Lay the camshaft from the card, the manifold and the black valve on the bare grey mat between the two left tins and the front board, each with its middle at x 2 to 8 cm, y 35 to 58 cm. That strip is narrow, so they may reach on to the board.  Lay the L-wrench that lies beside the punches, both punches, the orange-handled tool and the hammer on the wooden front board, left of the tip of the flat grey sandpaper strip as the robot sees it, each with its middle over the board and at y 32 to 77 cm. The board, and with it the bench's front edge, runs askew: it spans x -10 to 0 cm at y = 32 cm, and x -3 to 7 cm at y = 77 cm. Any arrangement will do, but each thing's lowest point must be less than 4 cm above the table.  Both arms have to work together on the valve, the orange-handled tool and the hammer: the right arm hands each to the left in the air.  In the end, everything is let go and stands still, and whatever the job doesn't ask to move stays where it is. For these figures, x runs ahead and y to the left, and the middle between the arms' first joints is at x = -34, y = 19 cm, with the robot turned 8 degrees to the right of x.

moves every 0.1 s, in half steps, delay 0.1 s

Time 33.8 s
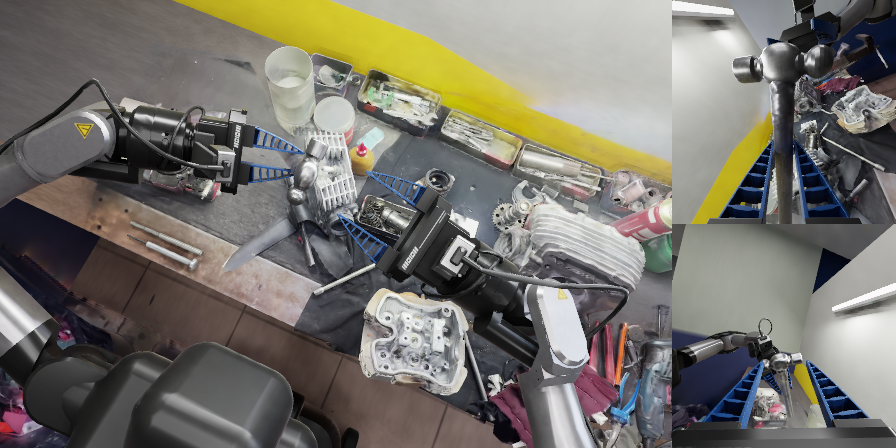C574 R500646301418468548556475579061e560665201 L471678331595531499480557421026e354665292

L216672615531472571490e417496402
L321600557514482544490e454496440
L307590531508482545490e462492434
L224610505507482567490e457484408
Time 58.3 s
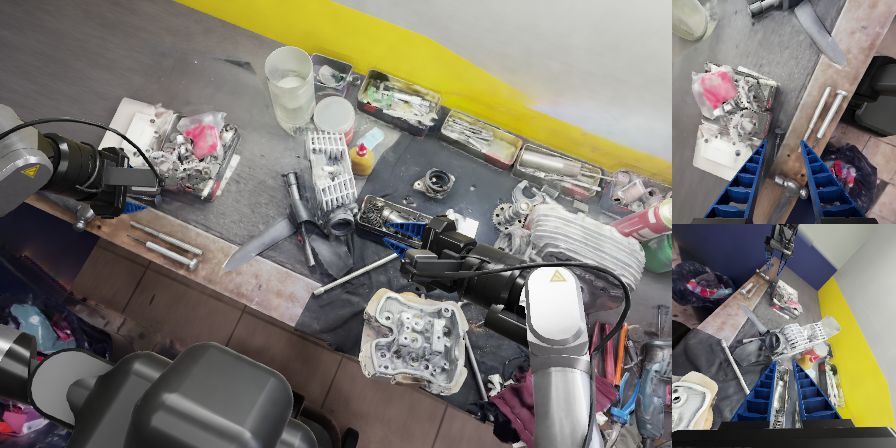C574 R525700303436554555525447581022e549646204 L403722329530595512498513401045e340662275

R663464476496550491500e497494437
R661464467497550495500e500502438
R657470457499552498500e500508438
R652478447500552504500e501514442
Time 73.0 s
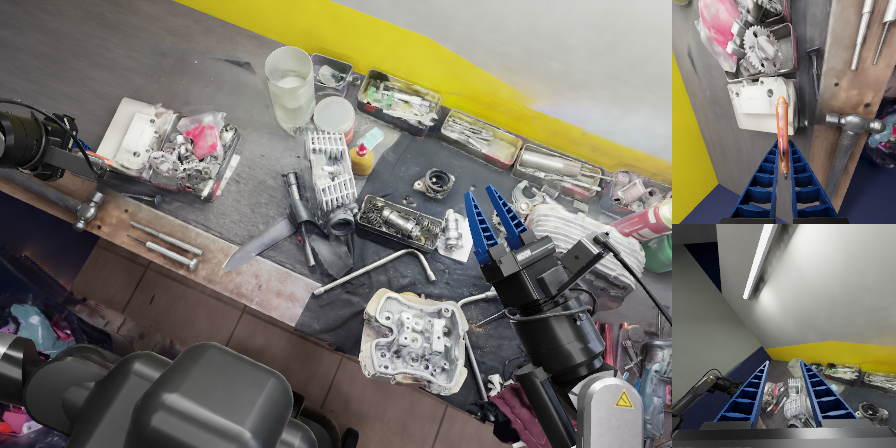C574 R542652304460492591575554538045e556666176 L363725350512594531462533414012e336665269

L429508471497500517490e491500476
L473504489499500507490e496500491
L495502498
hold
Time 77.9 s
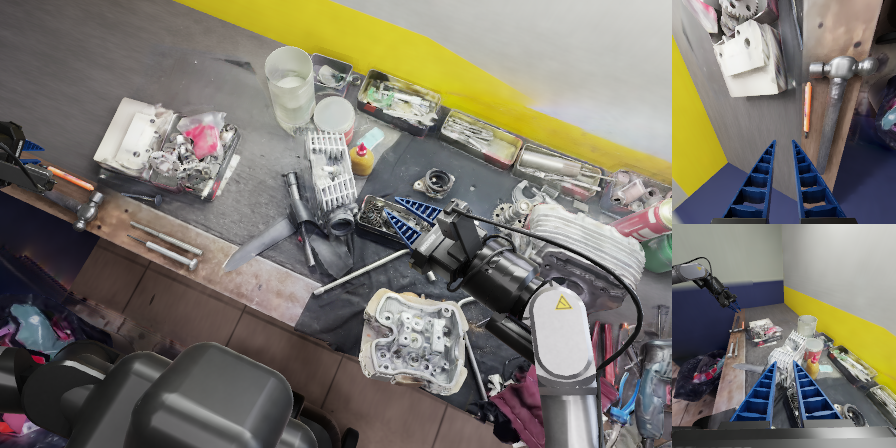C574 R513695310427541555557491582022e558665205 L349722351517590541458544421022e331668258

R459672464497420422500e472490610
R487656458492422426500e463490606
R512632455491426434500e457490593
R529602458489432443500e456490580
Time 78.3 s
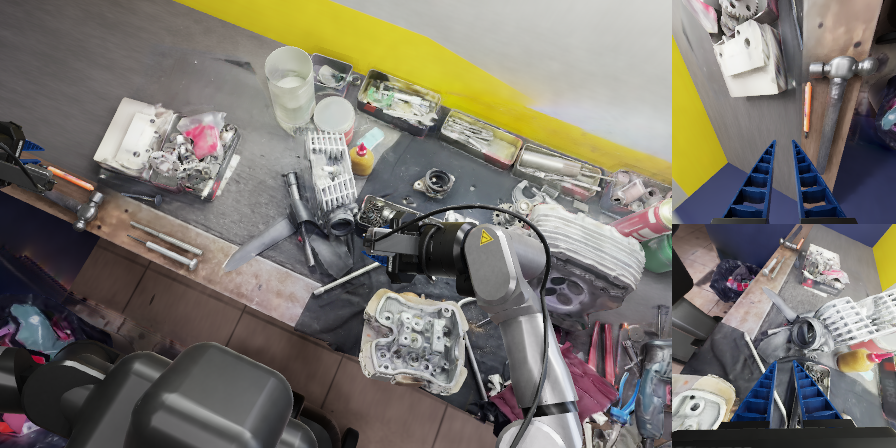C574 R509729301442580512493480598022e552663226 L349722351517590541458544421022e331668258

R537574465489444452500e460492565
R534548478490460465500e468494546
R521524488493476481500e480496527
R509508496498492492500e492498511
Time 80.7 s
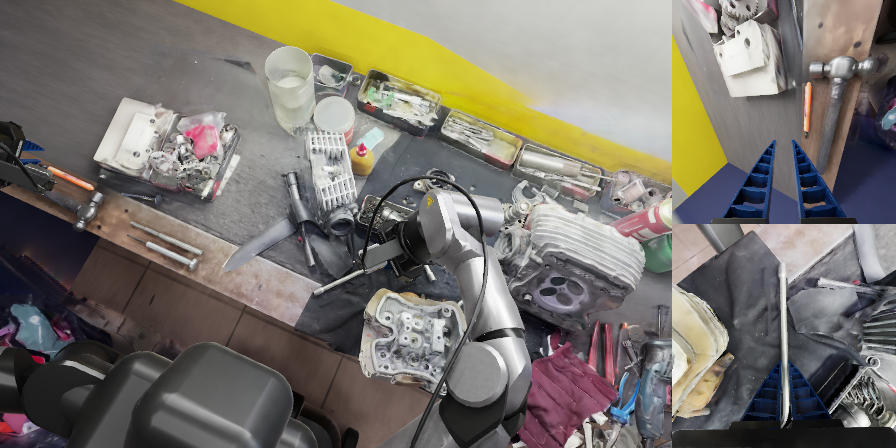C574 R517751300462592490459493591009e544669243 L349722351517590541458544421022e331668258

R499500494
R500498487500504500492
R500496487e518510483
R501496488e516514488
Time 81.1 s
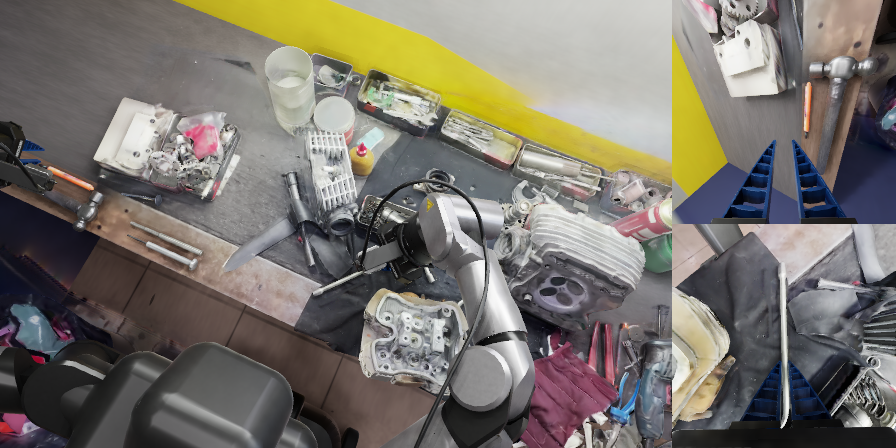C574 R517750298462592491460493592009e545668241 L349722351517590541458544421022e331668258

R481452498501512502492
R465408501500524500492
R445392510505516502492
R435404508507506506492
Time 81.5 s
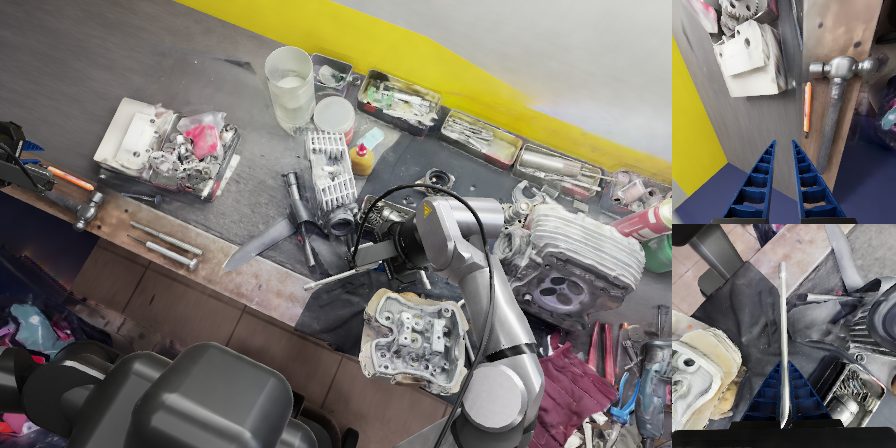C574 R511737298461592495472493596009e546664237 L349722351517590541458544421022e331668258

R430412506508506507492
R429412509511510510492
R426414512514512511492e501480479
R426416512515512513492e502486481
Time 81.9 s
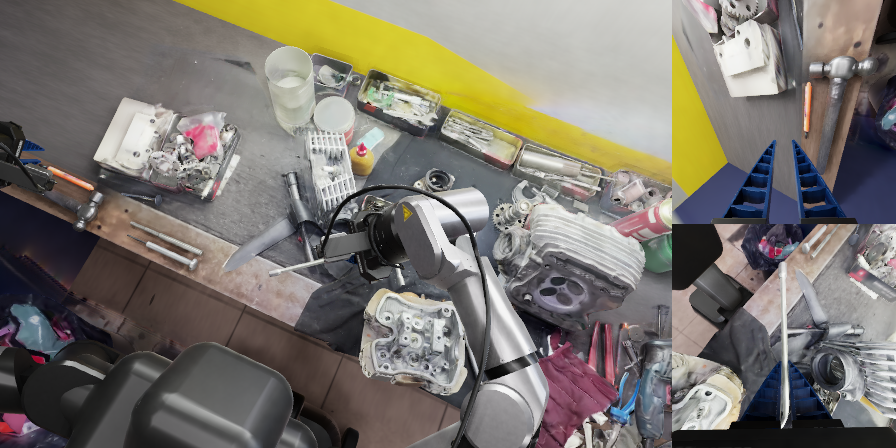C574 R496721299455589503481486597009e545657234 L349722351517590541458544421022e331668258

R419420516517514517492
R418424518517518517492
R416428519517518517492
R414432520519518517492e501496493
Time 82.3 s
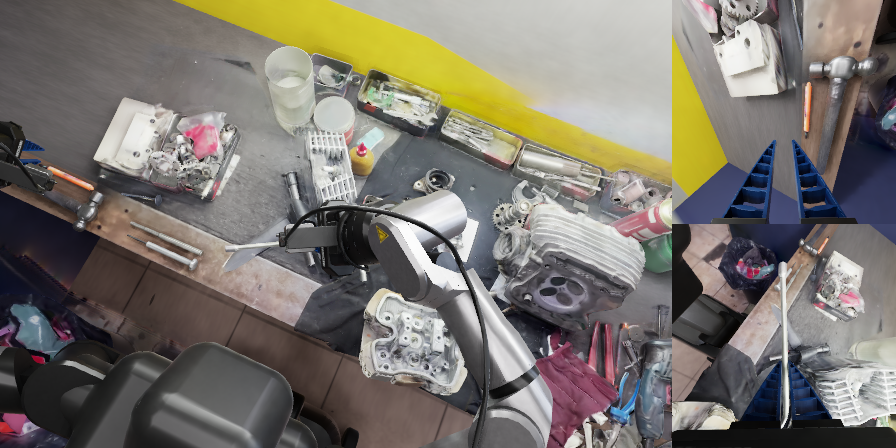C574 R479706303446582519496475597009e545654231 L349722351517590541458544421022e331668258

R450458510511510510492e505506497
R484484499
hold
R501494502
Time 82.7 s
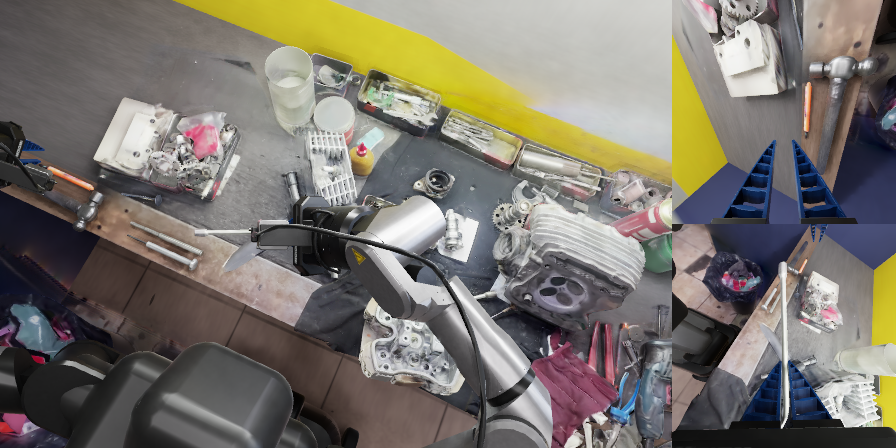C574 R473702304443578525502470595009e545653230 L349722351517590541458544421022e331668258

R501494502
R499494503
hold
hold
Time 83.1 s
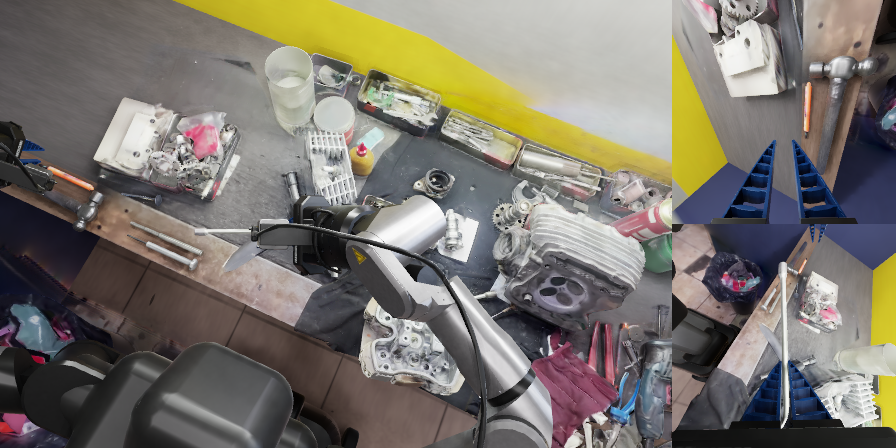C574 R473701305443578526502470595009e544653231 L349722351517590541458544421022e331668258

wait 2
R497504504e497500504
R486514513496504497492e487500519
R471530527491510495492e471502542
R453546537488512493492e456506562
R438560542485516492492e442512574
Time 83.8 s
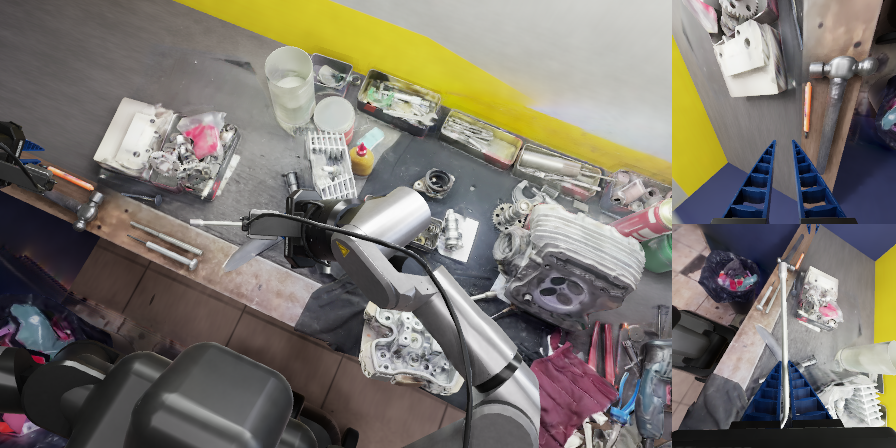C574 R468706310448581526508475596009e539654238 L349722351517590541458544421022e331668258

R424572545482518491492e427518580
R409580542482520491492e413524583
R400588536484522490492e404532578
R392594524487520491492e398538570
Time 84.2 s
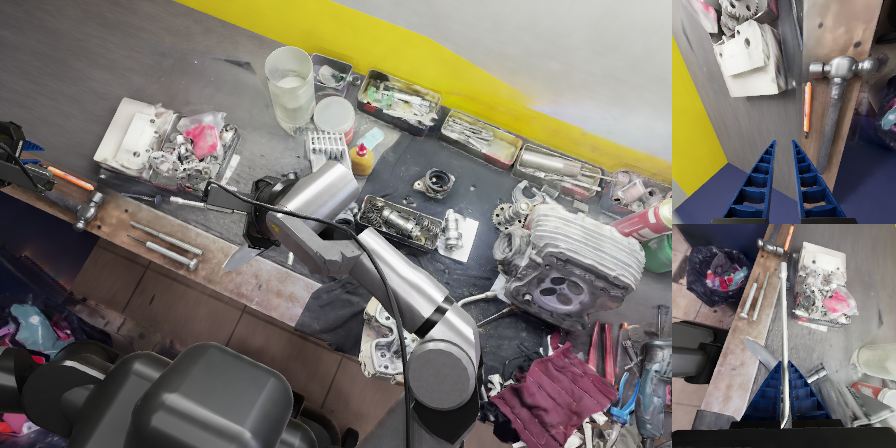C574 R450722319458588523523485596009e523659253 L349722351517590541458544421022e331668258

R385596514488518493492e395542558
R389592503490518493492e394546547
R394586495493518494492e402546535
R404578488494514496492e411542522
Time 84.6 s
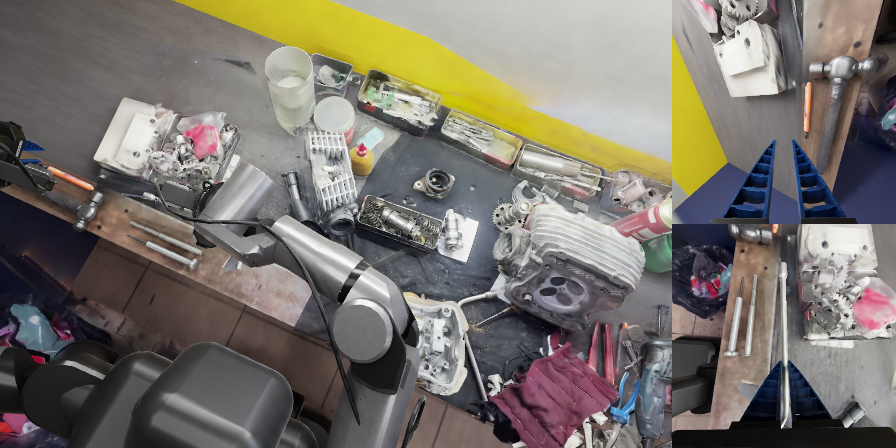C574 R428740321465591523537490592009e503667263 L349722351517590541458544421022e331668258

R419564483496510497493e425536513
R442548485498508496492e446528508
R466530489e469518504
R487512495e487508501
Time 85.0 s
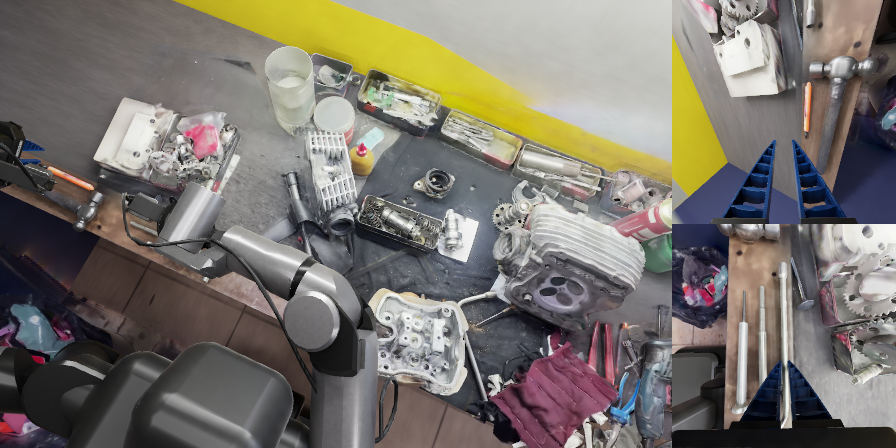C574 R415750318468592523542491590009e490672266 L349722351517590541458544421022e331668258

R497504499
hold
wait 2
R500500500500502500514
R500500500500502500512
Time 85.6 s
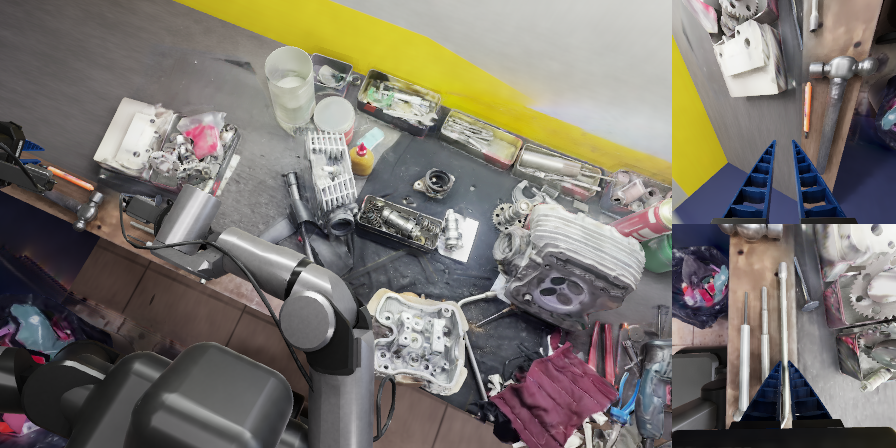C574 R415750318468592524543492590010e489673266 L349722351517590541458544421022e331668258

R500502500500500500508
hold
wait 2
R542476496
R583450492
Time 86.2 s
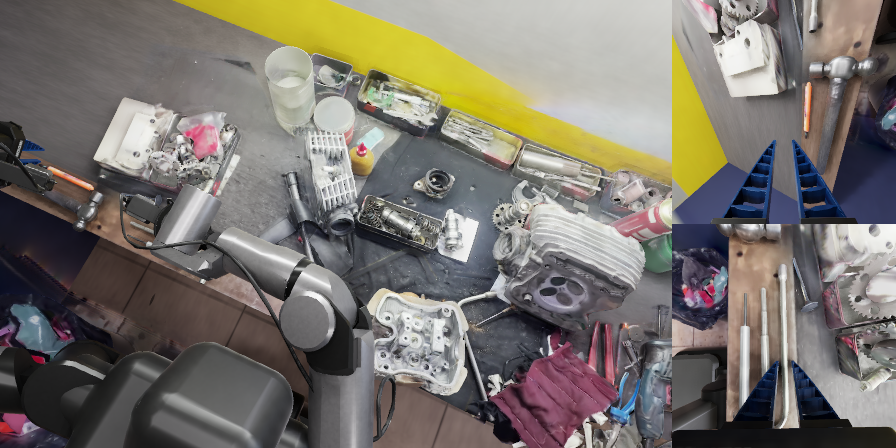C574 R417749317468592523542492590019e494671265 L349722351517590541458544421022e331668258

R599436494499508503510
R591438486498514505510e598478478
R590440484498516505506e596486475
R587442483497516508500
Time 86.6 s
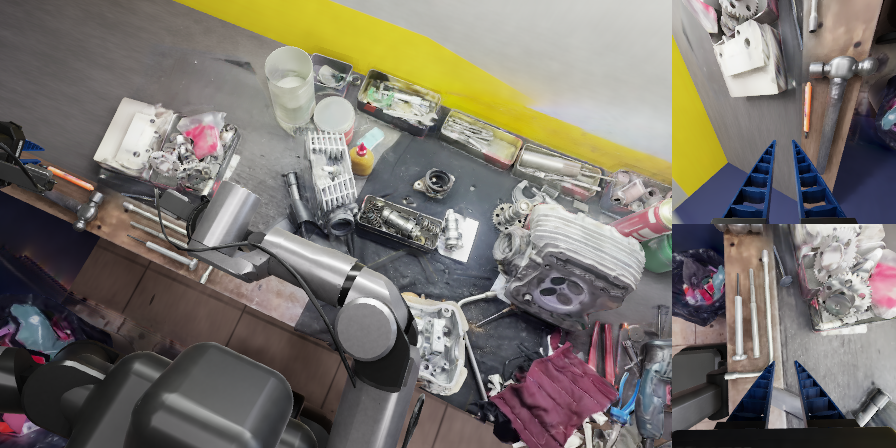C574 R437736315468592525550494587028e511665261 L349722351517590541458544421022e331668258

R589442483497518508500
R591442482496518506500
R591440482498516505500
R589440483498516505500e570496452
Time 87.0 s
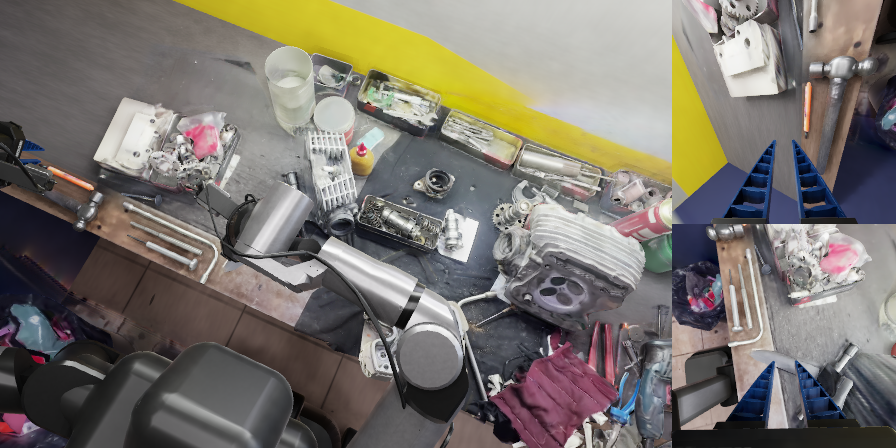C574 R455725311467591527560498580028e528662252 L349722351517590541458544421022e331668258

R590442480498518505500e567498449
R586442477497518508500
R588442476497518508500
R588442476499518507500
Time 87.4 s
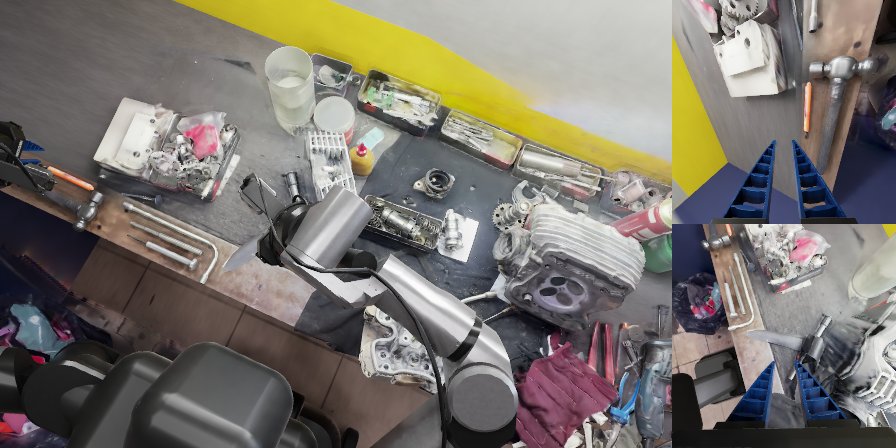C574 R473713306467590529569503572028e540660241 L349722351517590541458544421022e331668258

R589442474498518505500
R588442472498516505500
R551464487500510504500
R515486499
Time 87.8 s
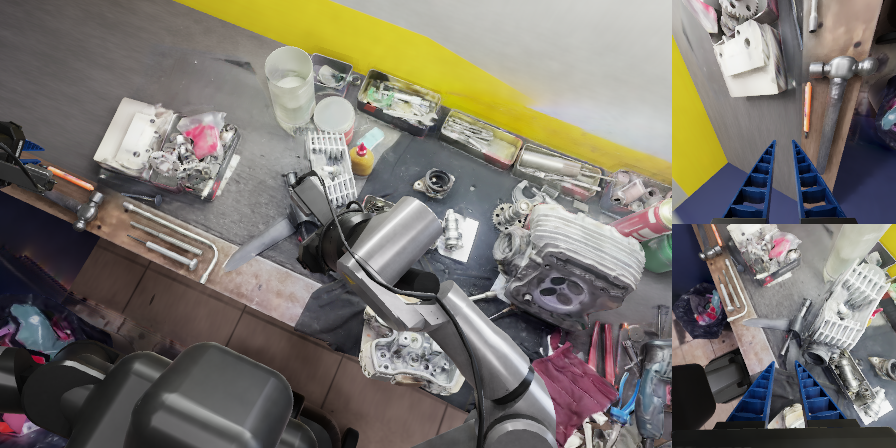C574 R489703302467589531576506564028e547658232 L349722351517590541458544421022e331668258

hold
hold
R522506518500510500500e503506501
R587530563496538502500e510524507
R672568598492570502500e518546509
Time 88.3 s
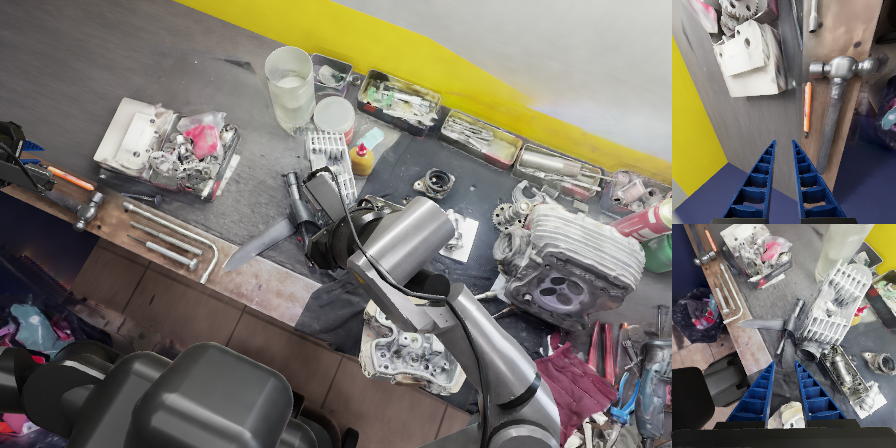C574 R496704308470589535583506555028e549661231 L349722351517590541458544421022e331668258

R742612592487592500500e524564509
R767636552482596495500e524568504
R741632506481582491500e519560502
R659592485485552492500e512540501
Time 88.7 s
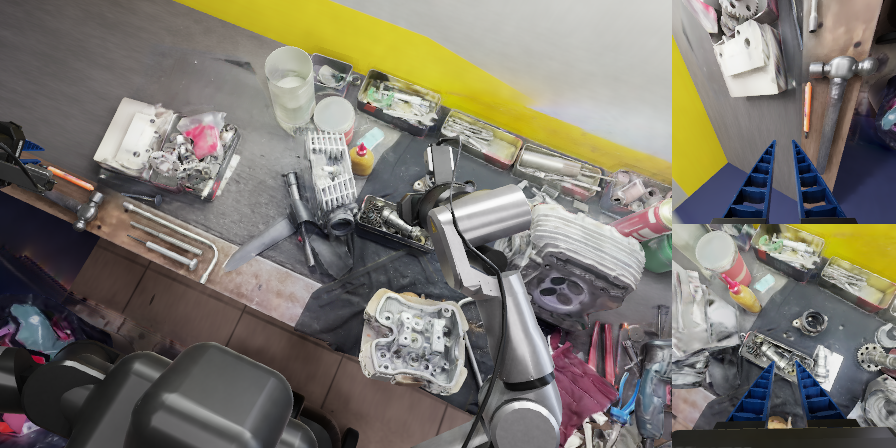C574 R547728321498593537600504493028e552671232 L349722351517590541458544421022e331668258

R562542486494520496500e504518500
R509510496
hold
hold
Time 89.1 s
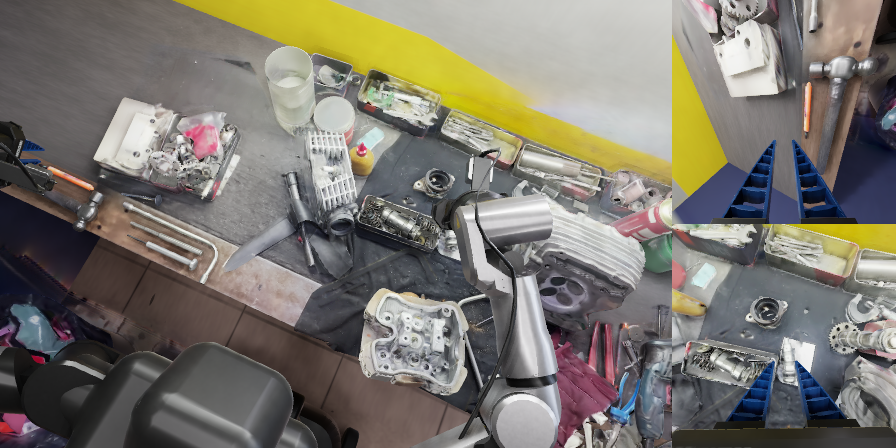C574 R555733319503594534599502485028e553676233 L349722351517590541458544421022e331668258

hold
R508530516e496518515
R512592541e487554537
R509614538e484566541
R501570513e490538522
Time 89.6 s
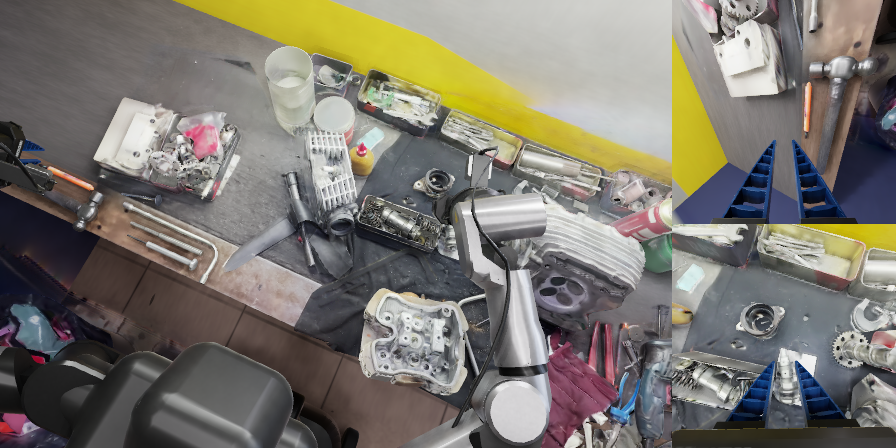C574 R557747325504594534599502485028e552680236 L349722351517590541458544421022e331668258

R499516503
hold
hold
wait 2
R500500500500500500471
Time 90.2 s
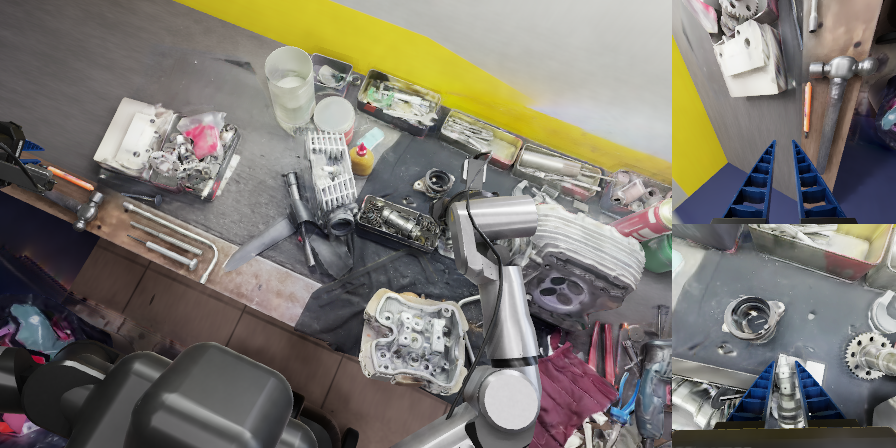C574 R557749325503594534599502485028e551684238 L349722351517590541458544421022e331668258

R500500500500500500471
R500500500500500500483
R500500500500500500483
R500500500500500500483
R507500506500504500490
R511498510500508500490
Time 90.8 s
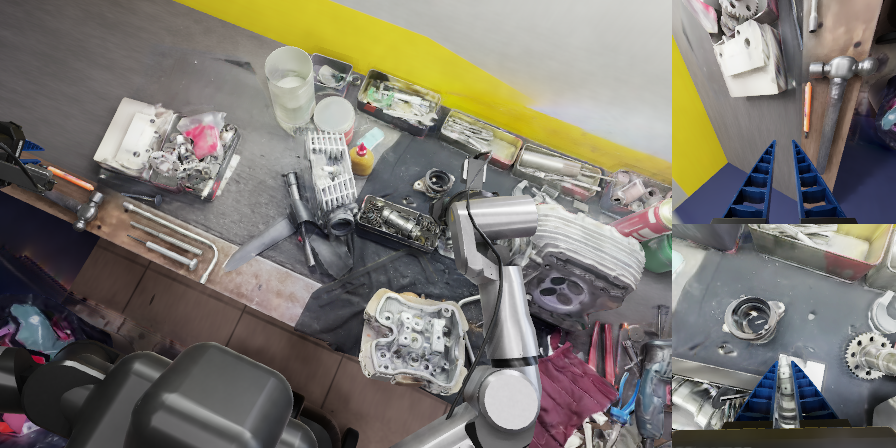C574 R557749325503594534599503484018e551684238 L349722351517590541458544421022e331668258

R511498515500508500490
R507498510
R506498508500504500490
R509498509500504500490
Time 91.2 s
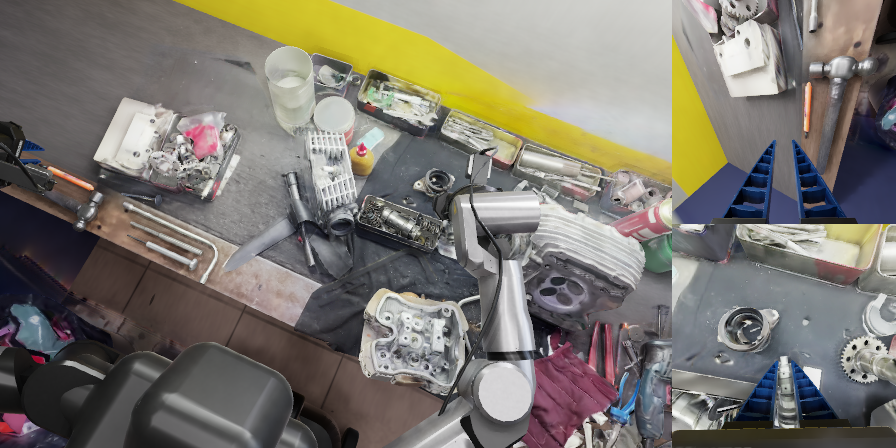C574 R559748328504594534598503479018e549684241 L349722351517590541458544421022e331668258

R509498509499504498490
R508500507499506498490e490488511
R506500508e490486511
R508498507500504500490
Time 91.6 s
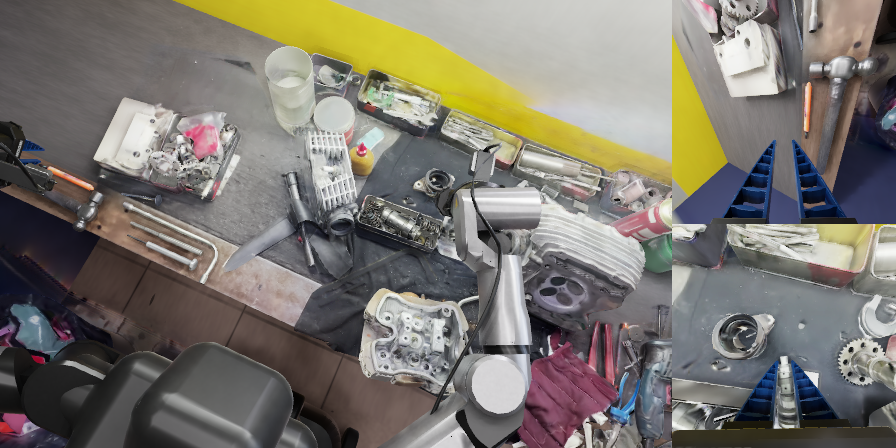C574 R561749329506594533597502476018e547683243 L349722351517590541458544421022e331668258

R506498508
R505498506500504500490
R503498505
R504498505
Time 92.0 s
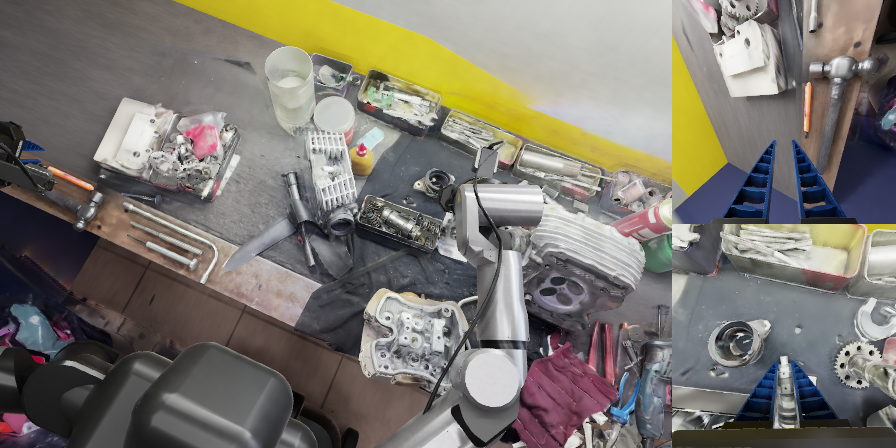C574 R562748331506594533596503474018e546682244 L349722351517590541458544421022e331668258

R504500505500502500490
R505500506500504500490
R503500507
R505500506500504500490
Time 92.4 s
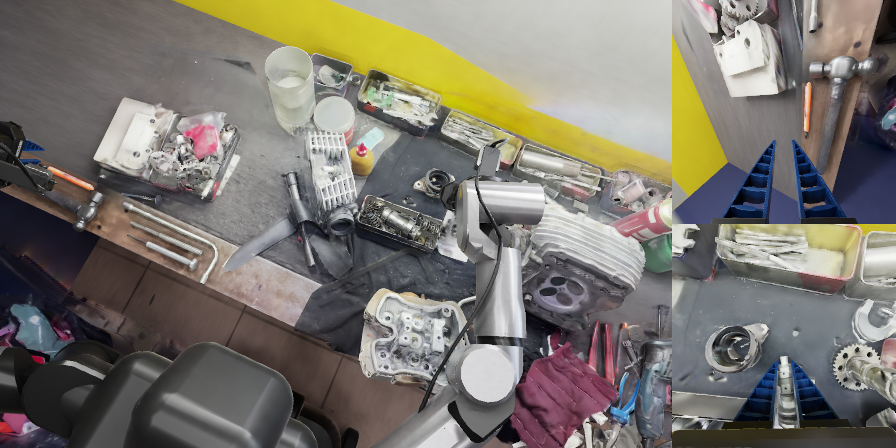C574 R563748332507594533596503472018e544683246 L349722351517590541458544421022e331668258

R505500506
R504500505499504498490
R502500504499502498522
R501500502500500500522
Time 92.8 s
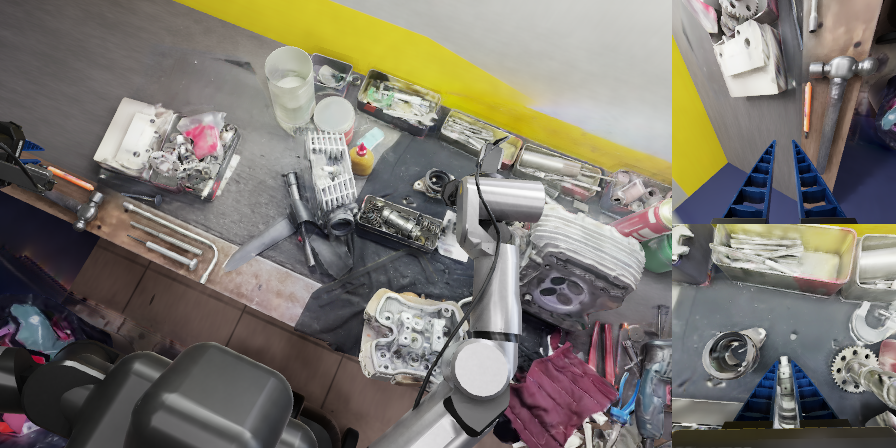C574 R564749333508594533595502470021e543683247 L349722351517590541458544421022e331668258

R500500500500500500517
hold
hold
hold
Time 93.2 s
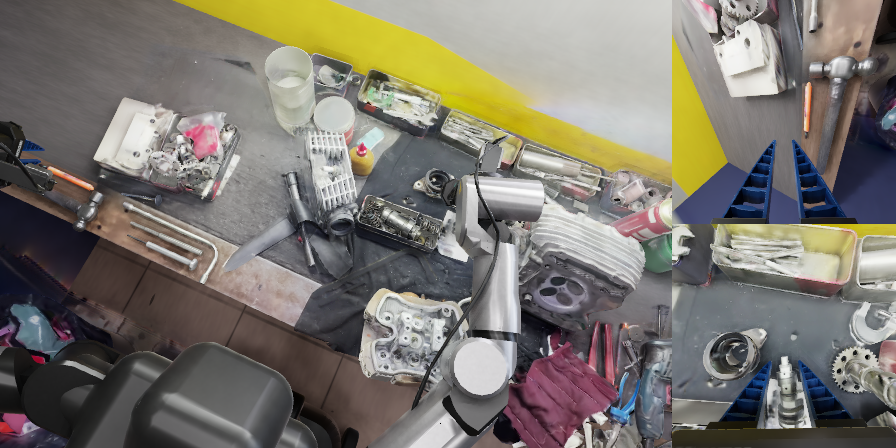C574 R564748333508594533595502470038e544683247 L349722351517590541458544421022e331668258

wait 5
R500500496505498496500
R498500492507496490500
R499504485506494489500
R499504487505494491500
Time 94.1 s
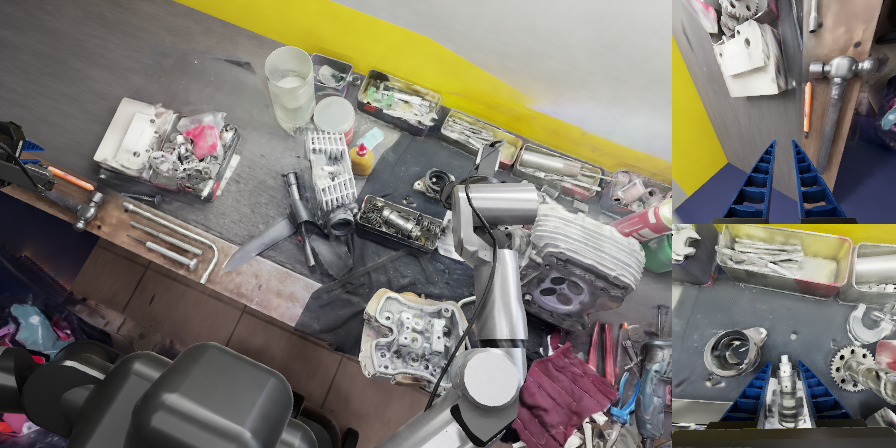C574 R563748332513592537596498472038e547682243 L349722351517590541458544421022e331668258

R499502489505496491500
R500502491504498494500
R498502492504496494500
R502502490503496492500
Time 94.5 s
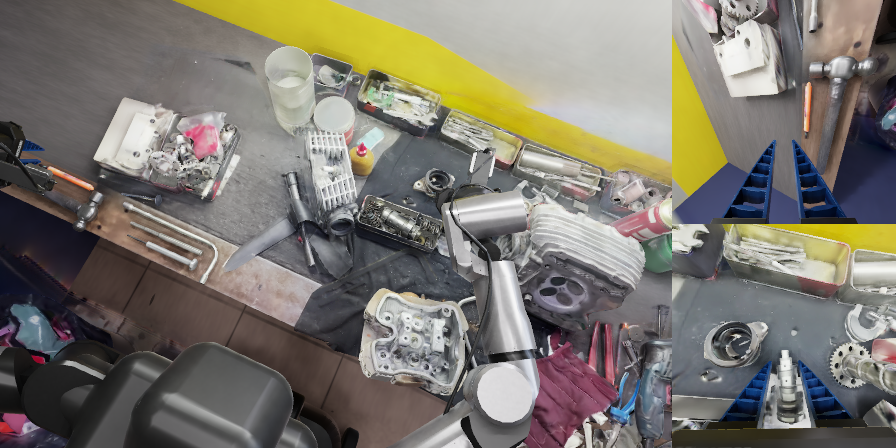C574 R563748330517590540596494474038e551681238 L349722351517590541458544421022e331668258

R499502489503496492500
R500500491506496493500
R500502491506496493500
R499502489505496491500
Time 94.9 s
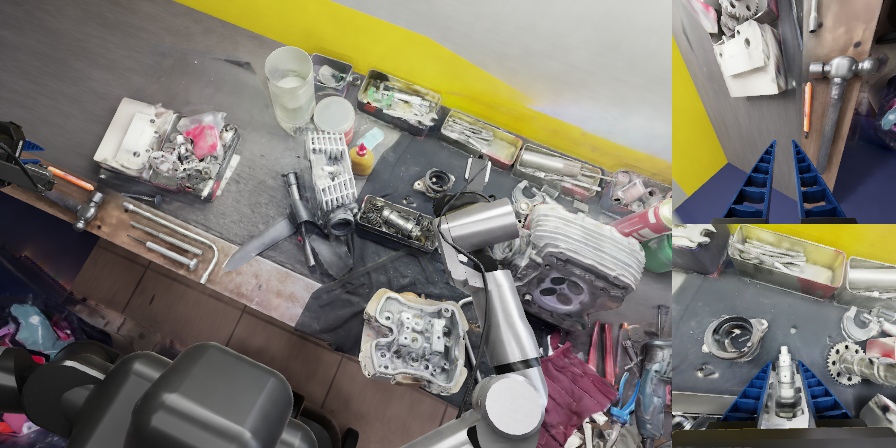C574 R563748329520587544597489476038e553680234 L349722351517590541458544421022e331668258

R498502492504496494500
R498502492502498495500
R501502493504498494500
R500502496
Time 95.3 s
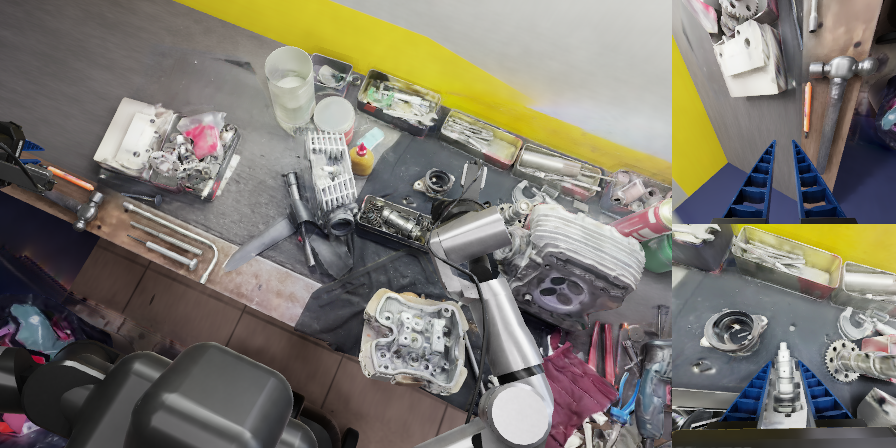C574 R562748328524585547596485478038e555680232 L349722351517590541458544421022e331668258

R502502495
hold
hold
hold
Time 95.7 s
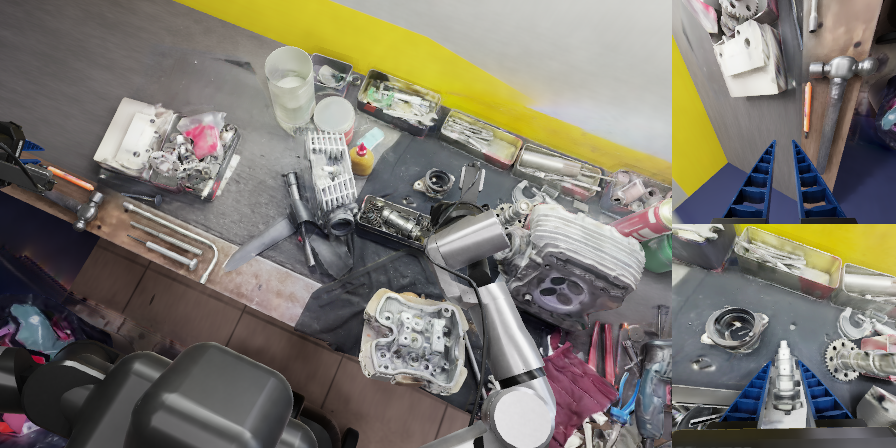C574 R563748327524585548597485479038e555680231 L349722351517590541458544421022e331668258

hold
R500500500500500500462
R500500500500500500462
R500500500500500500473
R500500500500500500472
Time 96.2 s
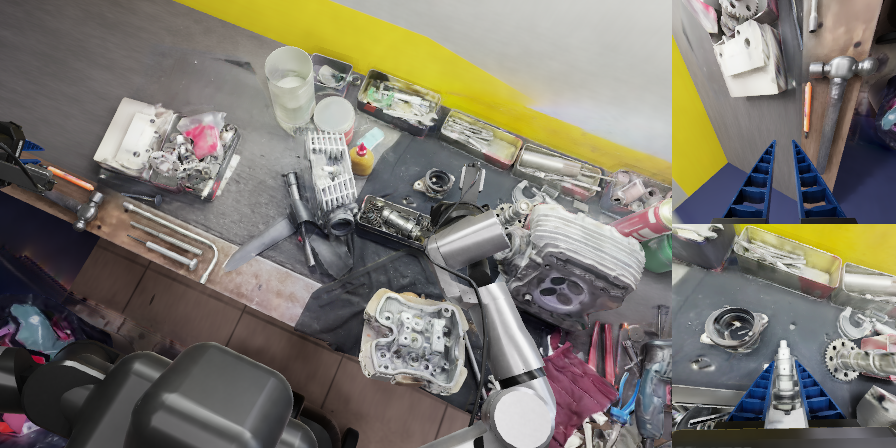C574 R563748327524585547596485478029e556679228 L349722351517590541458544421022e331668258

R500500500500500500472
R490462483500484500490
R481422465500468500490
R456400472507468510490
R431402484510472522490
R412416491511472524490
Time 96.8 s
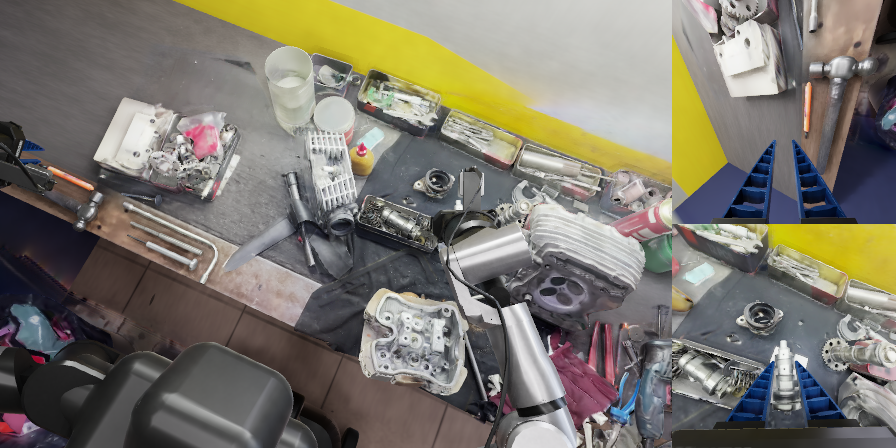C574 R553734320505585552600494501029e558674221 L349722351517590541458544421022e331668258

R410420496511474524490
R402424499512472525490
R404422498512472525490
R404426498511472524490
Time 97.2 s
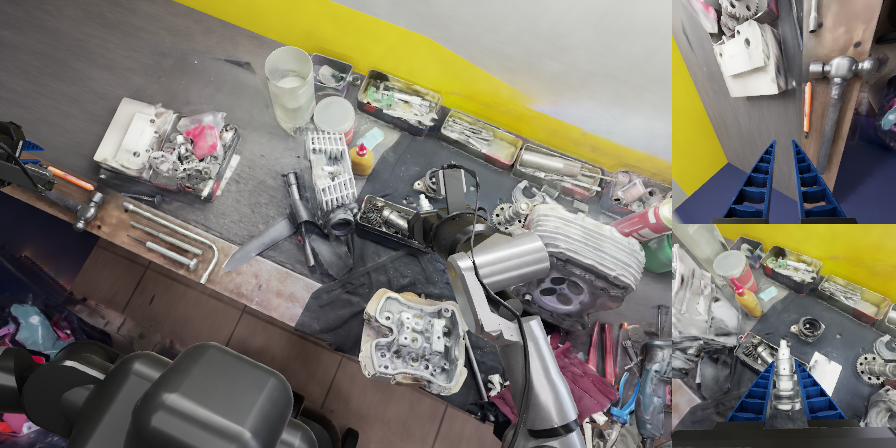C574 R533719319479580556597511521029e559672218 L349722351517590541458544421022e331668258

R402428499509472524490
R401428500510472526490
R398430499510472526490
R400432498509472524490
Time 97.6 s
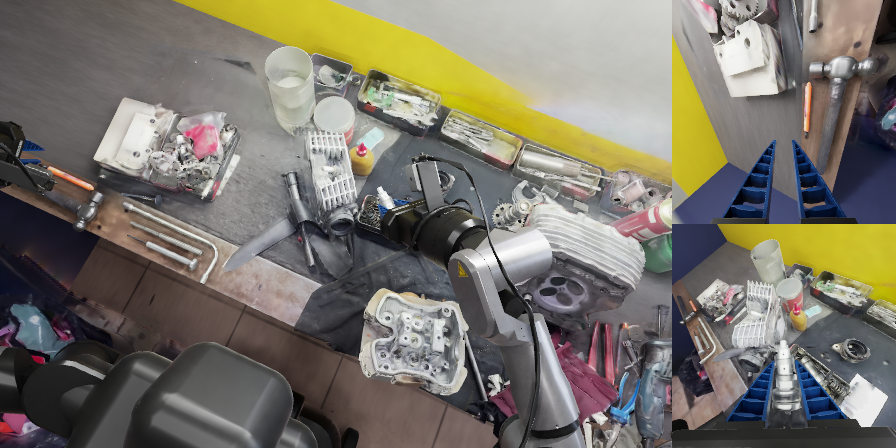C574 R513706318454571553587527541029e558672220 L349722351517590541458544421022e331668258

R400432498509472524490
R400430498510472526490
R397432497510472526490
R397432497510470526490
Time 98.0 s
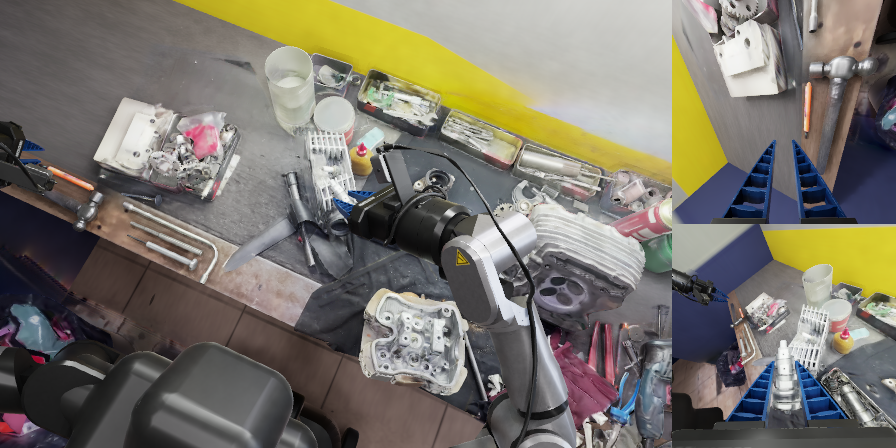C574 R492693317432557546571538559029e555674227 L349722351517590541458544421022e331668258

R397430497510470526490
R397430497510472526490
R396430496510472526490
R396430496510470526490
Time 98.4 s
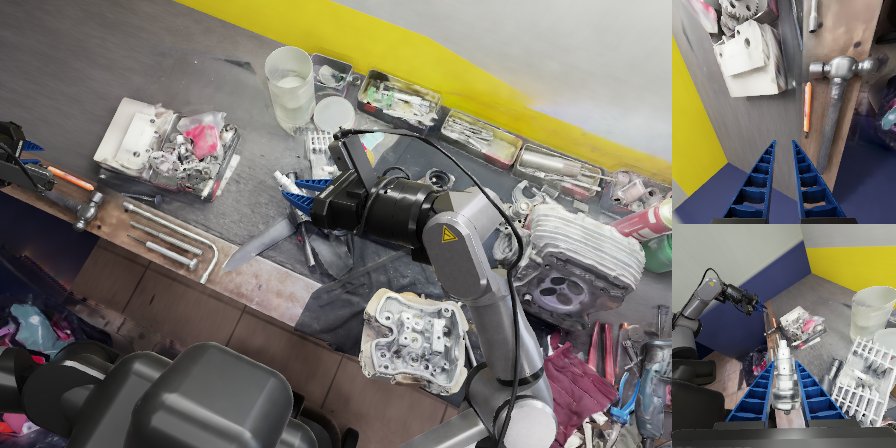C574 R471680316414540532550545574029e550677238 L349722351517590541458544421022e331668258

R396430496510470526490
R438456496506484517490
R480480496503496505490
R500490500
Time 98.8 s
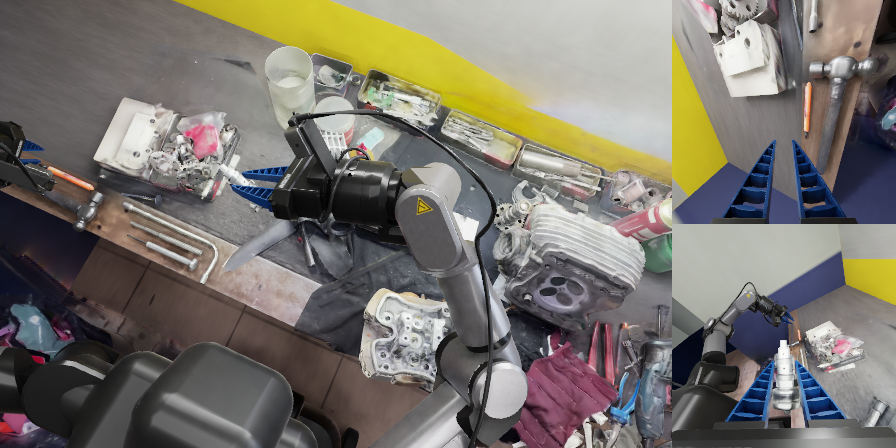C574 R458672316407529523535547581029e544679246 L349722351517590541458544421022e331668258

R500492500
R499492498
R497492499
R497494499
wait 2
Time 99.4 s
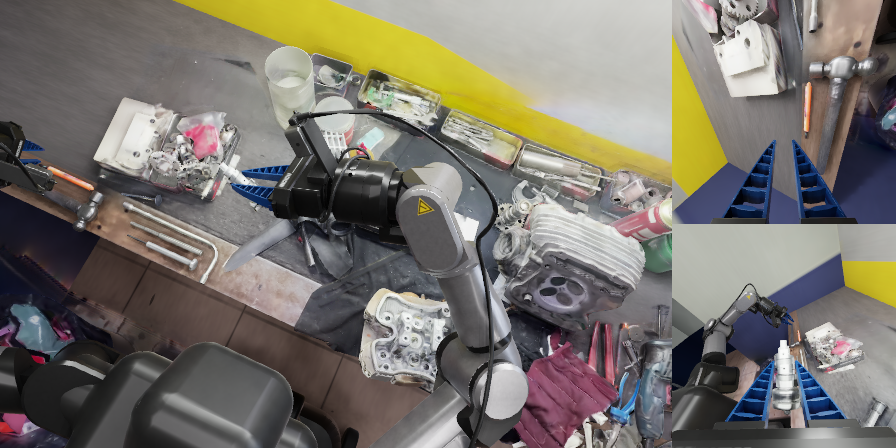C574 R458671316407529523535547581029e544679246 L349722351517590541458544421022e331668258

hold
R489510505e494502507
R463538520498498492490e477500522
R423582534497496479490e452494544
R390620543498496468490e428490558
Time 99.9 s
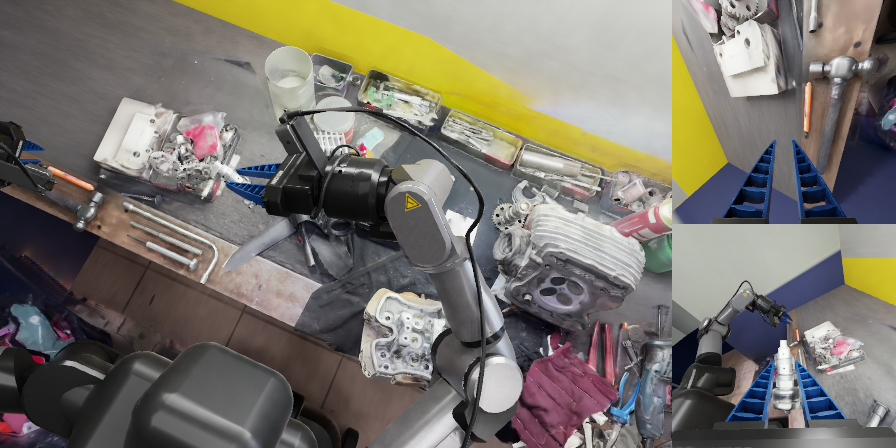C574 R451679320409535522537545581029e538678250 L349722351517590541458544421022e331668258

R372650538502494457490e408488563
R366674530507492448490e390486563
R374684519515488442490e377484553
R392684511522484439490e372484542
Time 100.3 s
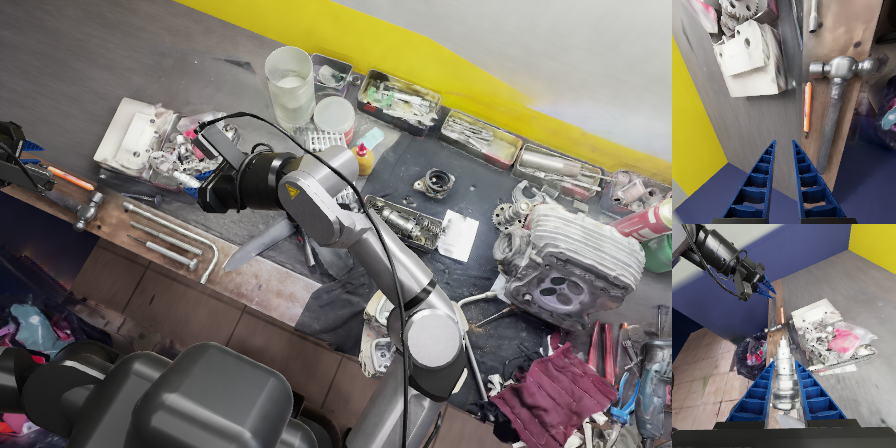C574 R425712328425563521546525585029e518676261 L349722351517590541458544421022e331668258

R417672508529482440490e374488528
R443648509533480443490e385492514
R465618510532480450490e401494506
R480582509527484463490e427496499
